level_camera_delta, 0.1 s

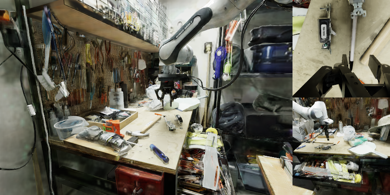R 112 194 780, 0 100 2, -100 0 -4, 42. Camera 291, 0 19 98, 100 2 0

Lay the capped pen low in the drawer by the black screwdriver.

R498503499498499500501
